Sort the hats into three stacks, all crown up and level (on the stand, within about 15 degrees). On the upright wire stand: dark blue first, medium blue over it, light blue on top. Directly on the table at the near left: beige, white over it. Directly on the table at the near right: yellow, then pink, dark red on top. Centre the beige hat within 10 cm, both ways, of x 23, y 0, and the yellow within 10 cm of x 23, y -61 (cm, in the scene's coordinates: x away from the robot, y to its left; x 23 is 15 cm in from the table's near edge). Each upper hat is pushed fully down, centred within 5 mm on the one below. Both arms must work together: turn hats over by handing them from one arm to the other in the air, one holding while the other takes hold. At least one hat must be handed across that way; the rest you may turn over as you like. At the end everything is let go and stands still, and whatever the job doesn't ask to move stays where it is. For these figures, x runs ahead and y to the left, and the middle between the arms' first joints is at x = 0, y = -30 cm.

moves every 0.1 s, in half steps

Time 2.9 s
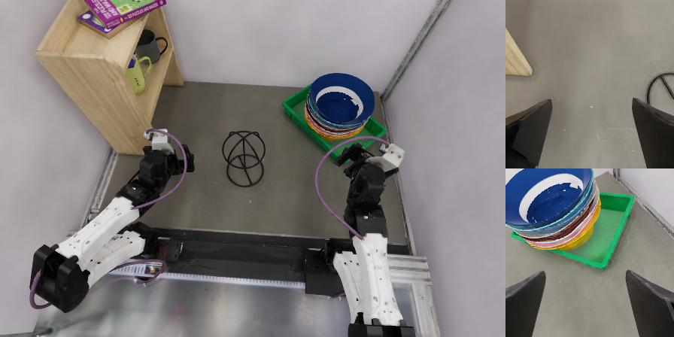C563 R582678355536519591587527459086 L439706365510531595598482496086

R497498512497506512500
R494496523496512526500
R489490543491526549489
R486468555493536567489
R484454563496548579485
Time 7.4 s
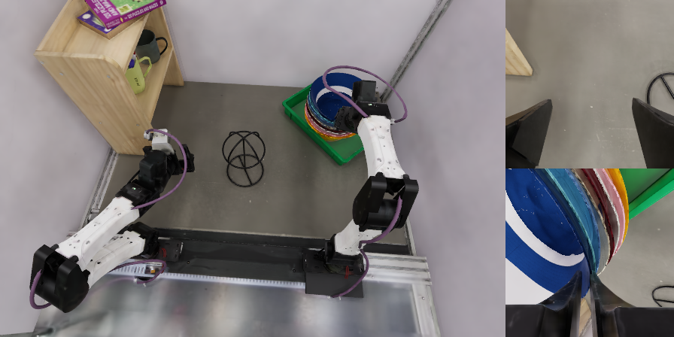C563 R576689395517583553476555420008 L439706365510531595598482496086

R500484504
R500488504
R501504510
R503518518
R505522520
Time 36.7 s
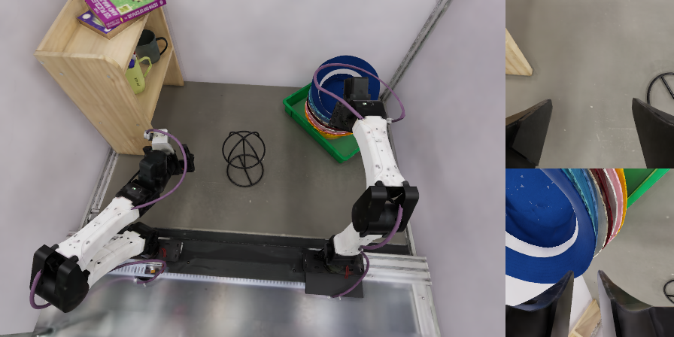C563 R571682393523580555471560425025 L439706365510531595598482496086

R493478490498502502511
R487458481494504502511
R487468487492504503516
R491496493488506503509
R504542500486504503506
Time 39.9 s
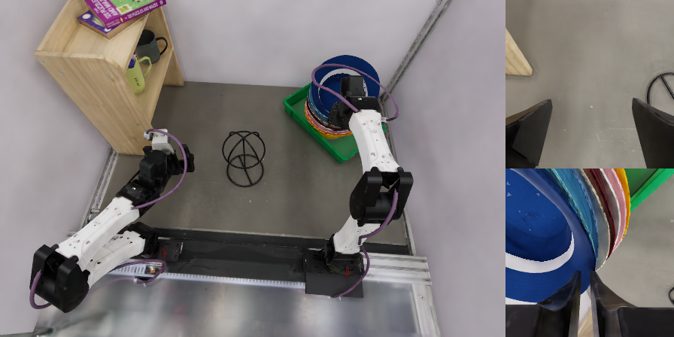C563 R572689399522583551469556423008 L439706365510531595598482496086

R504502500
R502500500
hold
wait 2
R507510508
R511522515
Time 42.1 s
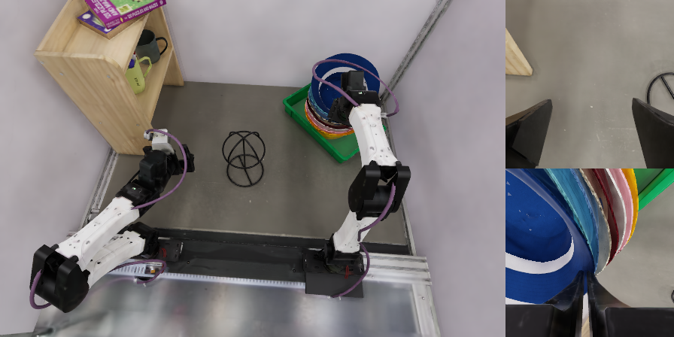C563 R572688402522585549469553421003 L439706365510531595598482496086

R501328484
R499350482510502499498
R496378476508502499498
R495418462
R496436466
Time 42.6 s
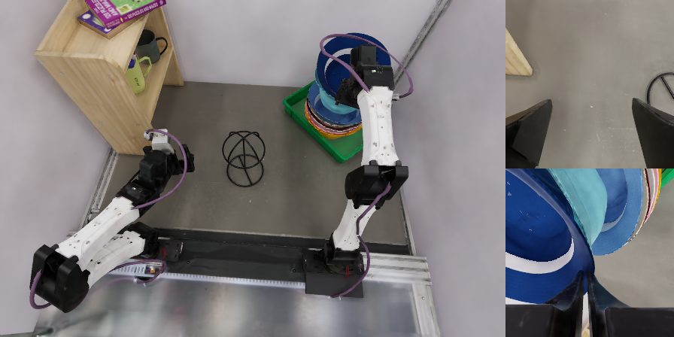C563 R573669404523584550468554422003 L439706365510531595598482496086

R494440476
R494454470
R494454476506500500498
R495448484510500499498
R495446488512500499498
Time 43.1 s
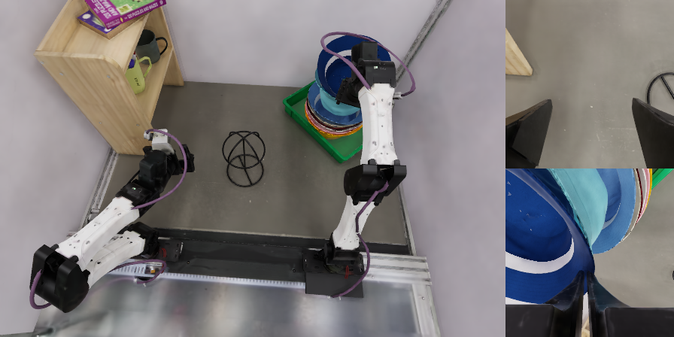C563 R573667401522585547468552421003 L439706365510531595598482496086

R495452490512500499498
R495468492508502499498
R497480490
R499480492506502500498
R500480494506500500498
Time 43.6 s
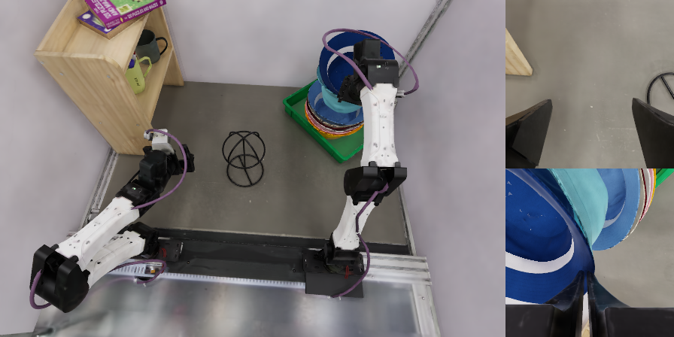C563 R574664401523584549468554422003 L439706365510531595598482496086

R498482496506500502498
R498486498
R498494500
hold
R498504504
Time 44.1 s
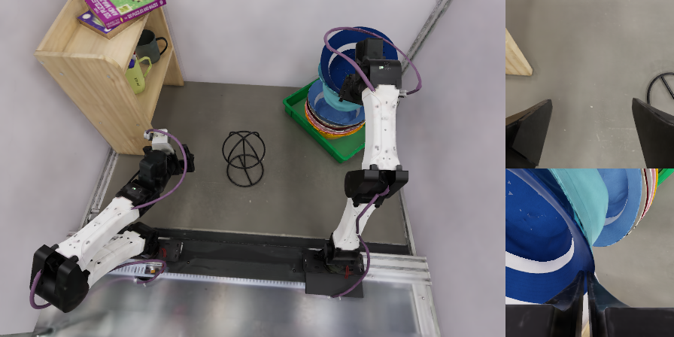C563 R574662400524583551468556423003 L439706365510531595598482496086

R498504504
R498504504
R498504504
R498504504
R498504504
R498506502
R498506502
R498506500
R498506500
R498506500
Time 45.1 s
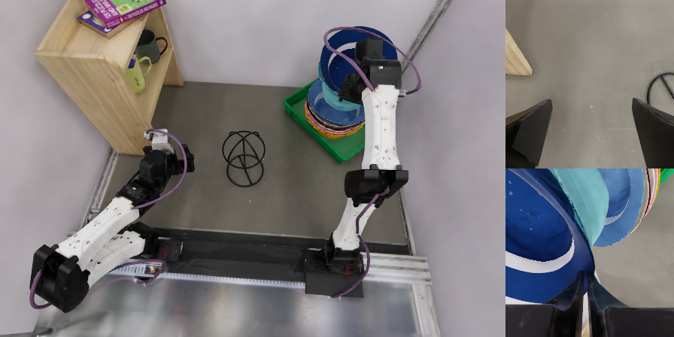C563 R573662400523583551468556424003 L439706365510531595598482496086

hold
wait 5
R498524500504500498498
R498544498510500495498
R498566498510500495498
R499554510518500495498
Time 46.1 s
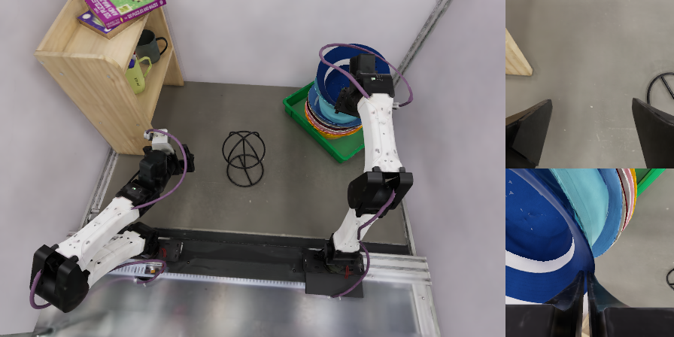C563 R573674397523585547468553421003 L439706365510531595598482496086

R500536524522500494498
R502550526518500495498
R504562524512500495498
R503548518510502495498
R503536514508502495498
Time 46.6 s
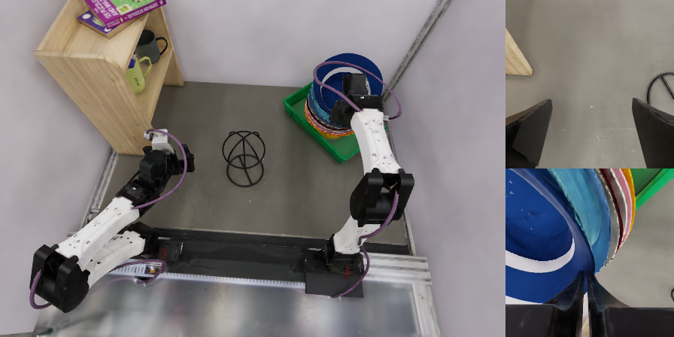C563 R573687399523582552468557424002 L439706365510531595598482496086

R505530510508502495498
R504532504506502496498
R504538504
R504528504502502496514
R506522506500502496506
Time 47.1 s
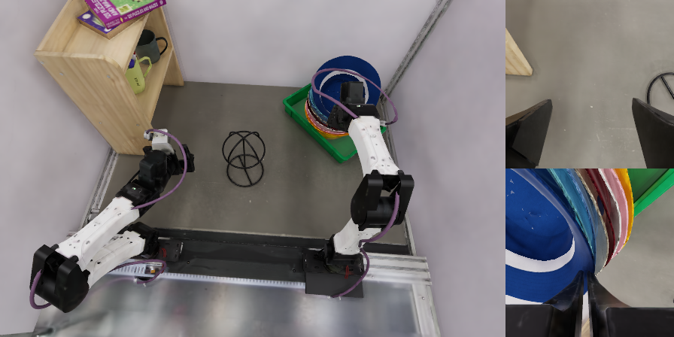C563 R572691400523579556469561427007 L439706365510531595598482496086

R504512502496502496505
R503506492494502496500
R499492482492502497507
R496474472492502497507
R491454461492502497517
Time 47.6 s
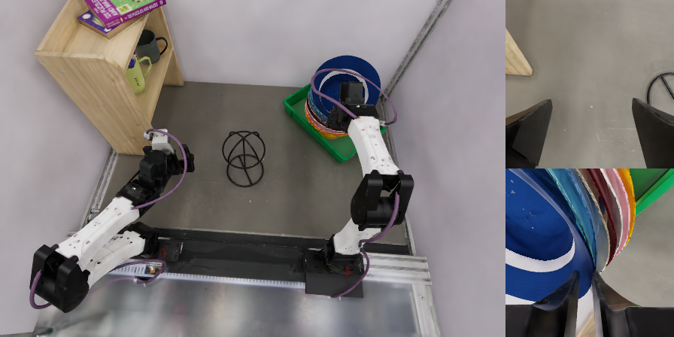C563 R572690399523579556468561427015 L439706365510531595598482496086

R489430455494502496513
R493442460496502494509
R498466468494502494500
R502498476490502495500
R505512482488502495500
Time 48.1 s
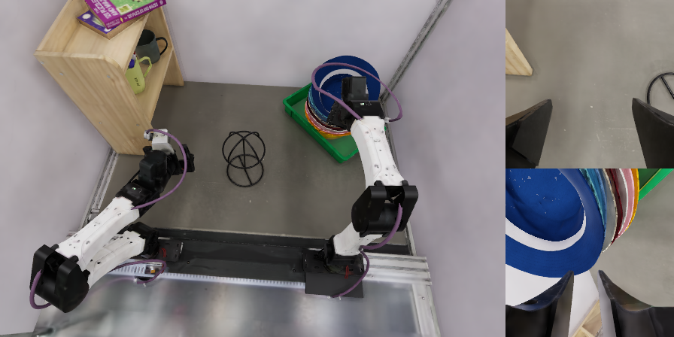C563 R570681396523578558469563429025 L439706365510531595598482496086

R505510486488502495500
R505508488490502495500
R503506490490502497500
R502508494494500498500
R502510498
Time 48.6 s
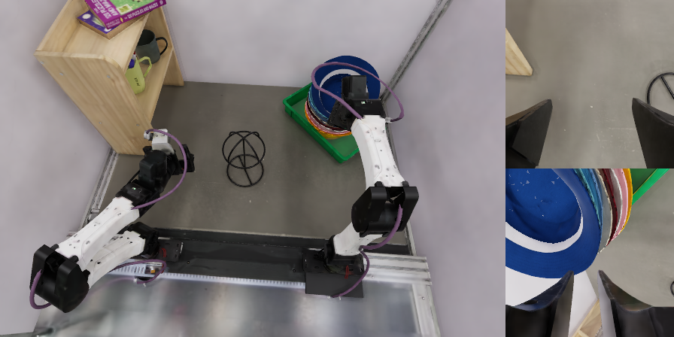C563 R570680394524579556469561427025 L439706365510531595598482496086

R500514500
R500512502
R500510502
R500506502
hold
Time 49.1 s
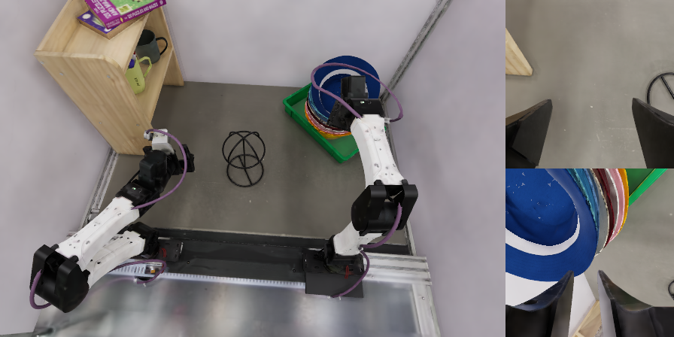C563 R570682394524580555469560426025 L439706365510531595598482496086

hold
R514492495504488496500
R525482488505474490500
R543474481511454483508
R556462476515438479508
R561454478520424476507
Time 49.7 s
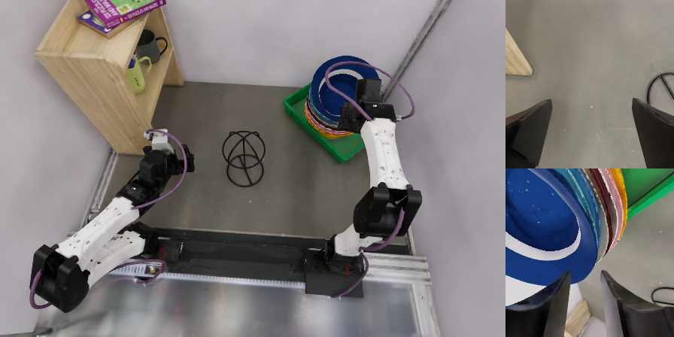C563 R579681392521579558484561423032 L439706365510531595598482496086

R555452488524412472500
R550466494524404470500
R546476499524400470500
R544480505526398470500
R547480515528398470500
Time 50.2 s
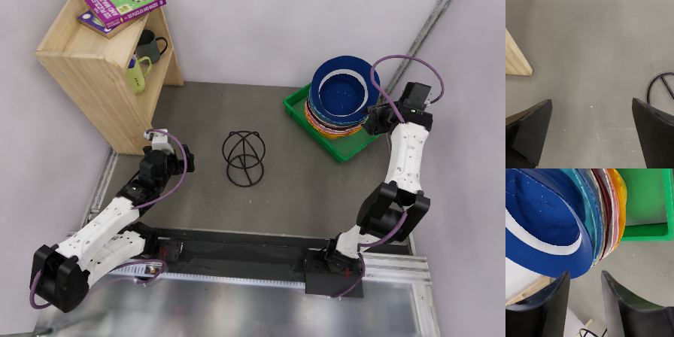C563 R595679390502572569525566430033 L439706365510531595598482496086

R538478523530404470500
R530480522528410472500
R500496530523430480500
R481510539517450489500
R469518538514468495500
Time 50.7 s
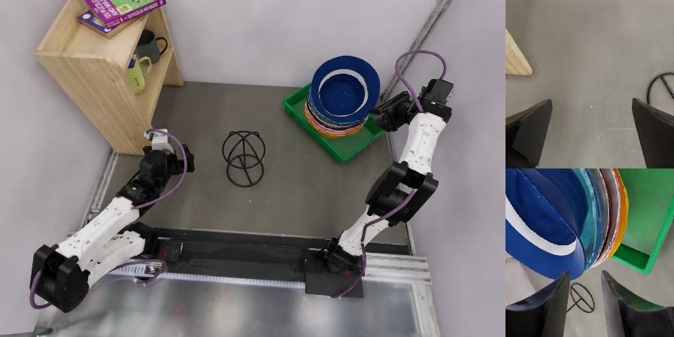C563 R602682395483568571555567449033 L439706365510531595598482496086

R473510540514478497500
R476496534516484499500
R484492523514486499500
R489490515512488501500
R489490511510490501500
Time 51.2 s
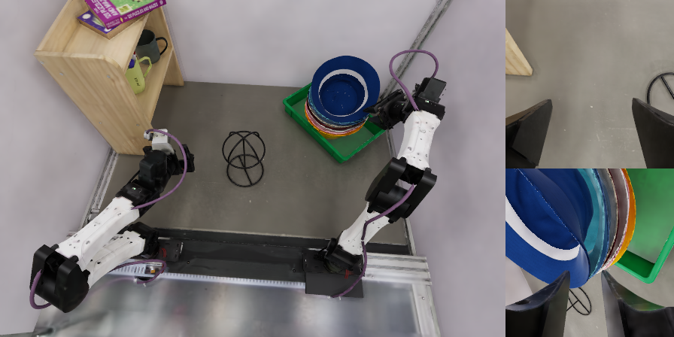C563 R600683399481567572558567453033 L439706365510531595598482496086

R489490511510490501500
R489490509510490501500
R491492509508490501500
R492496505506492502500
R494500502
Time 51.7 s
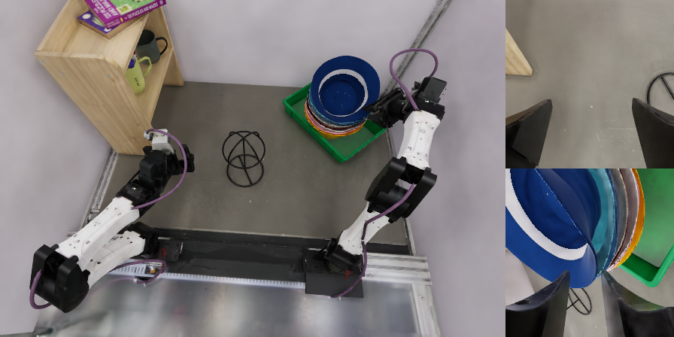C563 R599682400478563574559569458033 L439706365510531595598482496086

hold
hold
R500504498
R500504496
R500504496
R500504498
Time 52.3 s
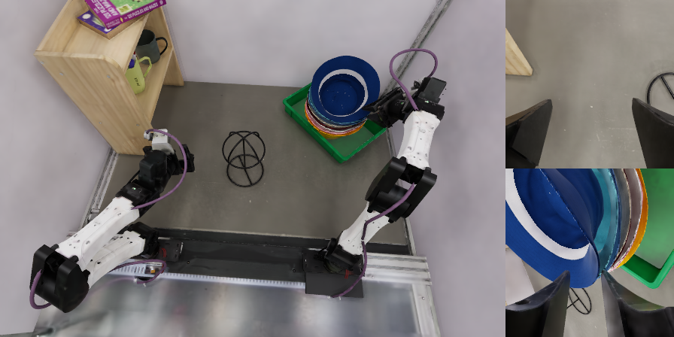C563 R598682400477563574559570460033 L439706365510531595598482496086

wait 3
R500502502
R500504506500500498500
R500504506
R500504506
R502504504500500498476
R504502504500500496475
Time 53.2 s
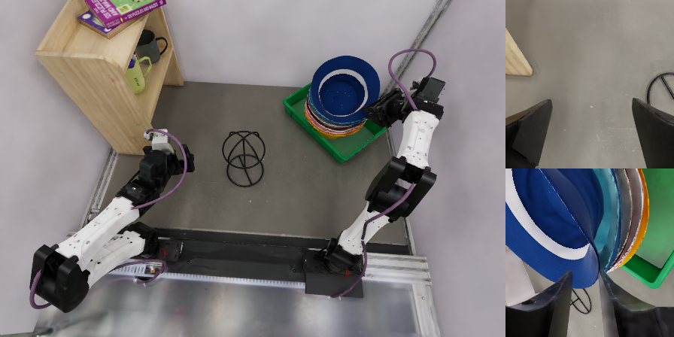C563 R598683400477563574559570460019 L439706365510531595598482496086

R504502504500502496482
R504502504
R504500504
R504498504
R504498502
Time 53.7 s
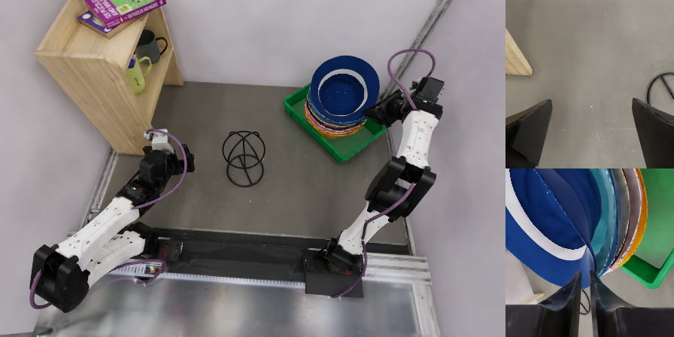C563 R598683401477564574560569459008 L439706365510531595598482496086

R501506510
R499514518
R498518522
R497520520
R499514512
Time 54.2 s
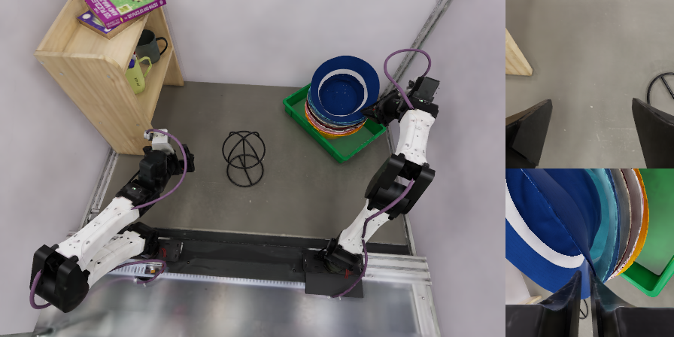C563 R597686404478564574561568460008 L439706365510531595598482496086

R500504506
R500500502500502504492
R500500500500502504492
hold
hold
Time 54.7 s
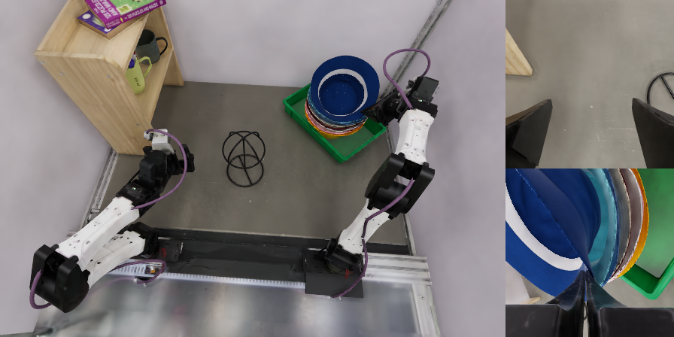C563 R598686404478563574562568460000 L439706365510531595598482496086

hold
hold
R500484494
R499466490
R490434479500508502500
R480404467500516502500
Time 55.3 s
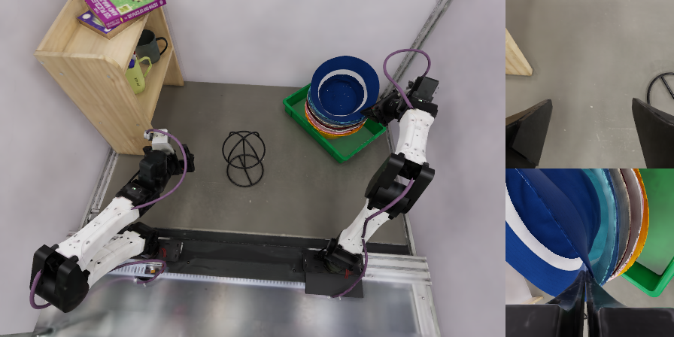C563 R597686403478565573559568457000 L439706365510531595598482496086

R471370456502528502500
R464338446508538497500
R469350456512530495500
R475366460512528495500
R485396465508526497500
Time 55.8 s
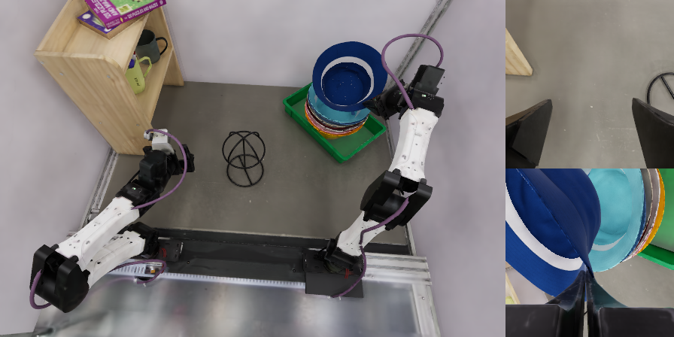C563 R593668398490564576552569449000 L439706365510531595598482496086

R494434474502520498500
R492448478502514498500
R495448482506508496500
R497448484508504495500
R497444486510502493500
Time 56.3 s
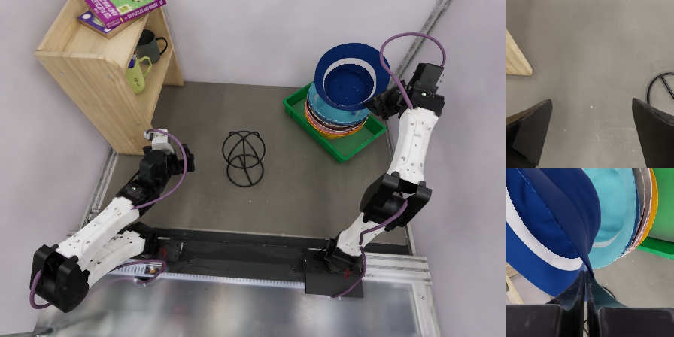C563 R592667396494567574547567443000 L439706365510531595598482496086

R497444488512502493500
R497450490512502493500
R495466490508500495500
R498482496
hold
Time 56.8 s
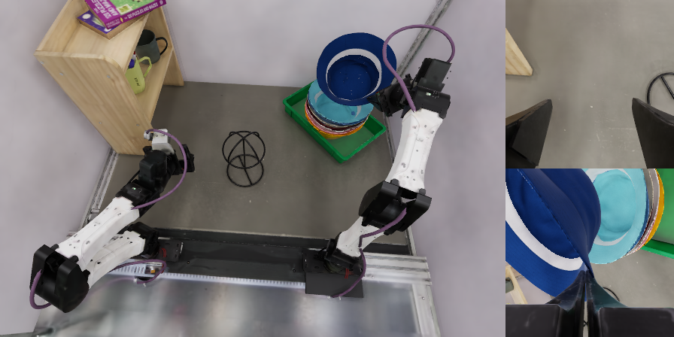C563 R592659394497562578549569447000 L439706365510531595598482496086

R500512504
R500516504
R500514504
R502514504
R502514504
R502514504
R502512504
R502512504
R502512504
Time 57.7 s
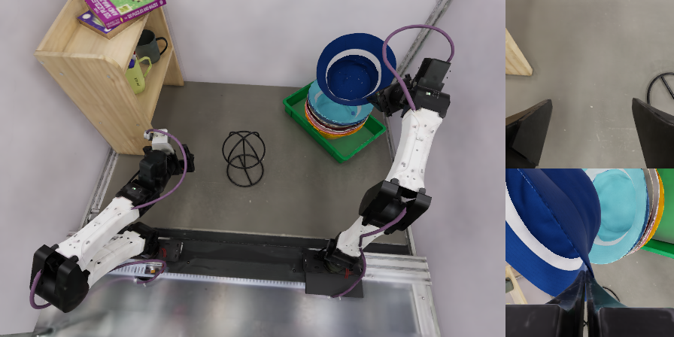C563 R592659395496563578549569446000 L439706365510531595598482496086

R500508502
hold
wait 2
R483486487508496501500 L511484507508510505500
R466470476518490503500 L519468517517522513500
R432434453536480503500 L538438531532540524500
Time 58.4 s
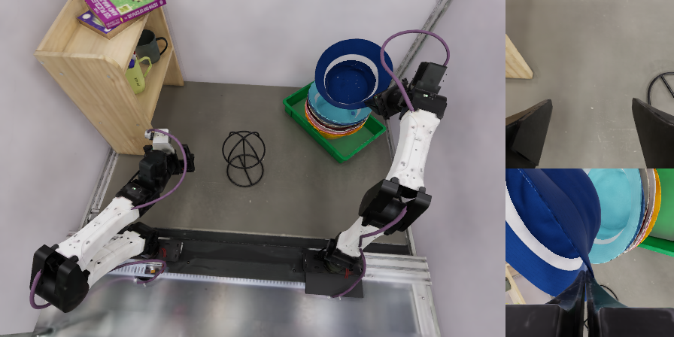C563 R590664393494565576548569445000 L440705366513529595598485491086

R403382435558470502500 L553412546544556533500
R389346430579464488500 L564390554555568538500
R385336436592462475500 L568370559563574542500
R407364454593468459500 L572360553571576543500
R430392475589476448500 L575358547577576545500
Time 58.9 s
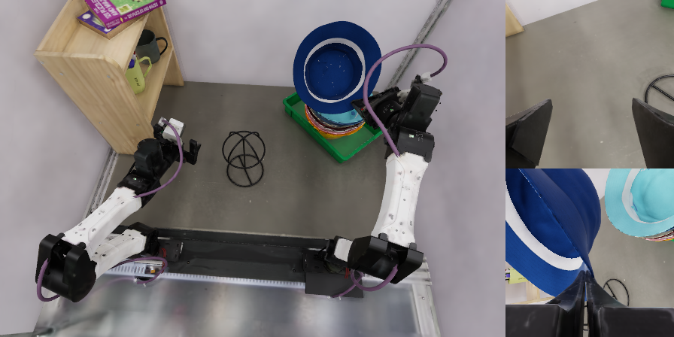C563 R571646379482532593561578485000 L447693376543512590589512456086

R453412489586484438500 L571364535581574546500
R466416494585492432500 L564368528583570546500
R473412492589496428500 L557370518589564546500
R475404486593500427500 L553372510593562546500
R476398480597502427500 L548378503595558545500
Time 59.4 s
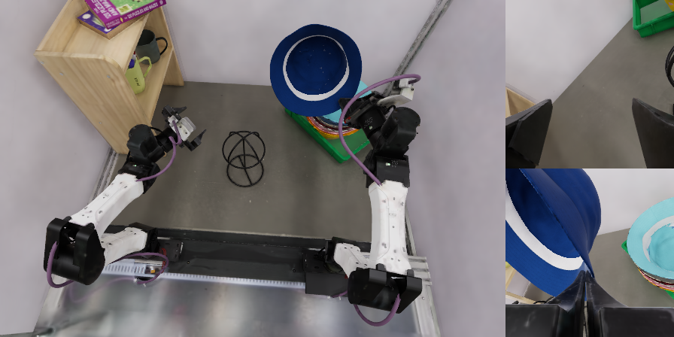C563 R561640376475498597584549523000 L454676384572493568561554442086

R476400478597502427500 L542380499597554545500
R472402474597504427500 L540382495597552545500
R466406470595504429500 L537388491595550543500
R451416463595504429500 L531408490581542536500
R443422456595506429500 L527430486566536529500
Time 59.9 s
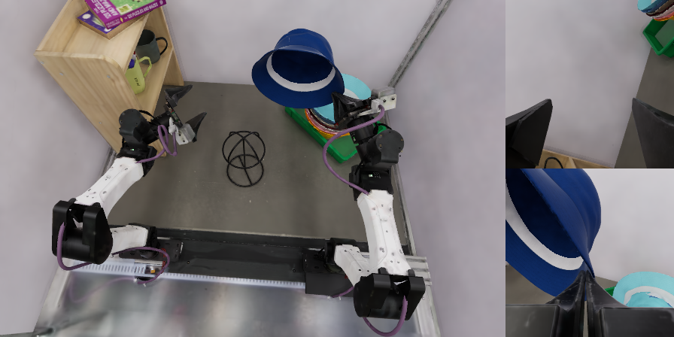C563 R552633374463467587592498538000 L459658389590484540531589465086

R432432451597508431500 L519458485543524519500
R426440447597510431500 L511474487527514512500
R418454446598514433500 L505484492515508507500
R412470450596518435500 L502488496508504503500
R404484453594522439500 L500488500506502504500
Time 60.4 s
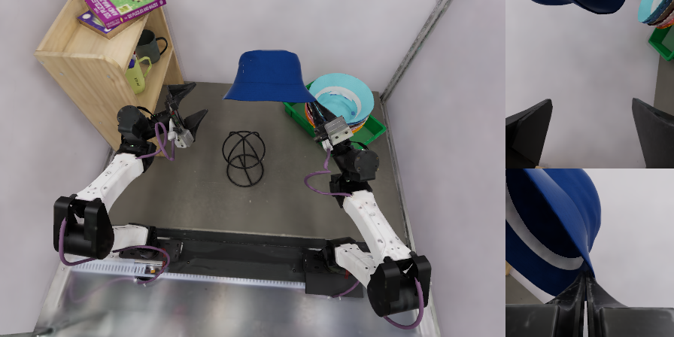C563 R533631367443448563579445526000 L461655388594485530523594475086

R402490453594524441500 L498488502
R406490452592526443500 L498490502
R410490452592526445500
R433488459579524456500 L500508502
R450490467566520465500 L500510502
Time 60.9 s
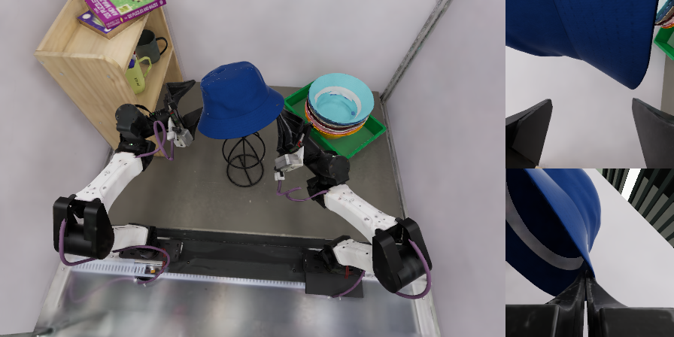C563 R512634360426446540555417490000 L461652388595485529522595479086

R478488479545518479500 L500508502
R495486486527514490500 L500506502
R503484492516510497500 L500504502
R504486496510506501500
R506488496506504502500
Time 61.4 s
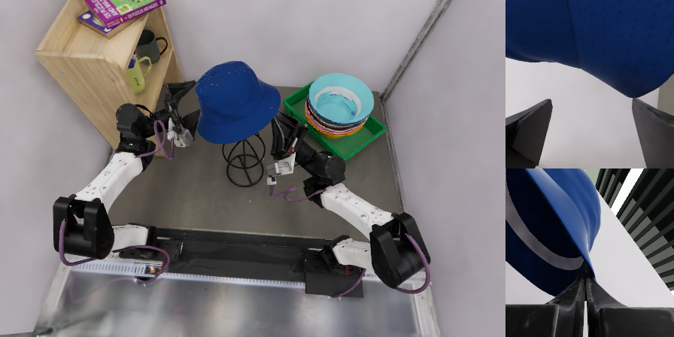C563 R510633358424446537548416476000 L461653388595486529521595477086

R506488498506504502500
R504492498
R504492500
R504492500
R504494500
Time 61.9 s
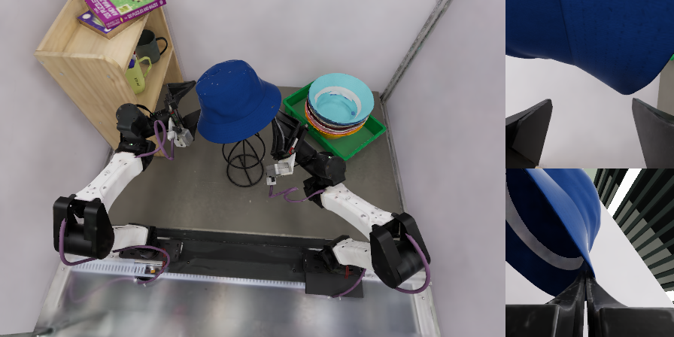C563 R510633358424446536547416473000 L461653388595486529521595477086

R502496502
R502496502
R502496502
R502496502
R502496502
R502496502
R502496500
R502496500
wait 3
L520492501505506490500
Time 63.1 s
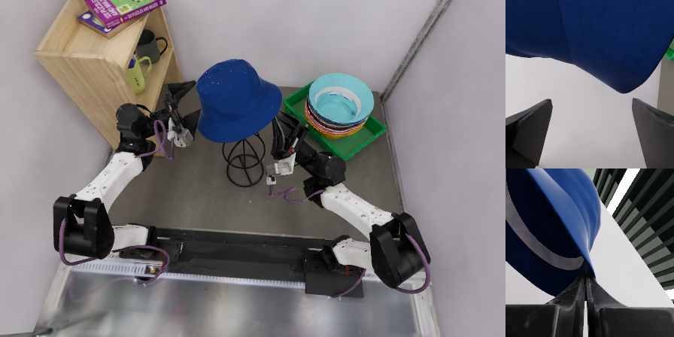C563 R510633358425445537548416473000 L461653388595486529521595477086

L538486503509512481500
L550480504512516477500
L556472500512516473500
L534452494512510477500
L515438489511504483500
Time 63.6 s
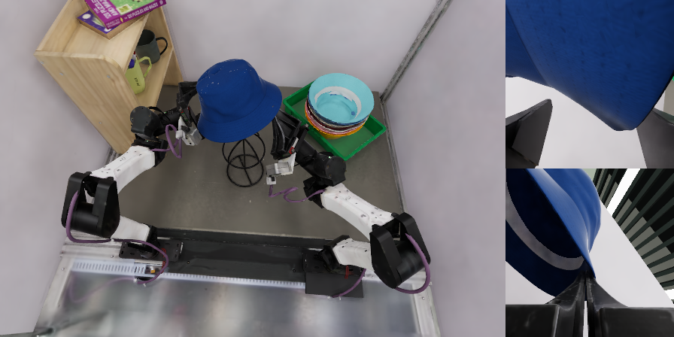C563 R510633358425445537548416473000 L470653390595476520528594479086

R500502500 L501442490509500489500
R500508502 L499458492506498494500
R500514502498502500514 L499478492504498498500
R502520500498500500506 L501484490502498502500
R502540502496500496507 L501492490506498506500
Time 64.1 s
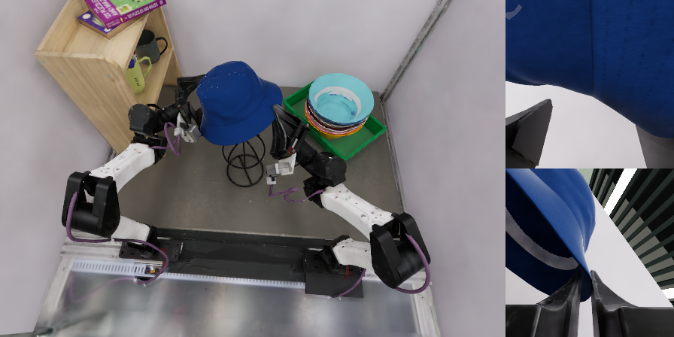C563 R511631358426444536549417471007 L470649391595475519529594482086

R502560502491500491500 L503498490509498511500
R500596506487500481506 L505520488511498515500
R496624506482500473505 L507540489511498519500
R496636504482498467508 L509554487514500521500
R494638500481498465505 L511568485512500521500
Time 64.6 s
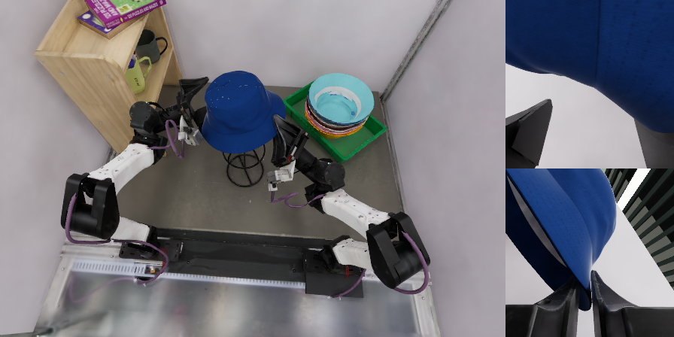C563 R511644358422452540542412476013 L470653391597482519520597489086

R492638499481496463509 L513582483510502521500
R492642499481496463506 L513586483510502523500
R492646499479494461510 L513586485510502523500
R492650499477494462507 L513590485510502523500
R488654501475494462512 L513594487508500524500
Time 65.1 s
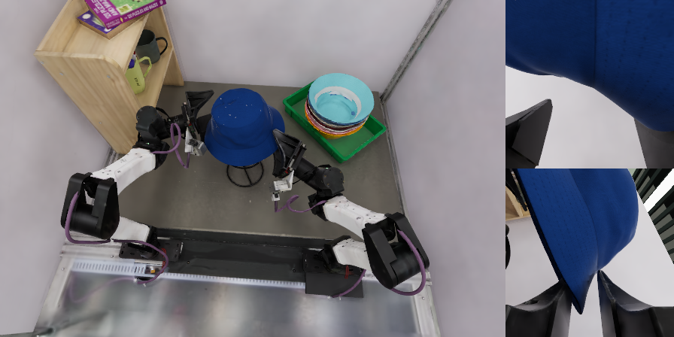C563 R512661358416468543526406481026 L471663390598492518508600497086

R488660501473494460508 L513598489506500524500
R488648501475494464508 L511596491503500518500
R492634499478494467500 L509592491501502512500
R492620495478494473505 L507580491498502506500
R493606492478494475500 L507562489
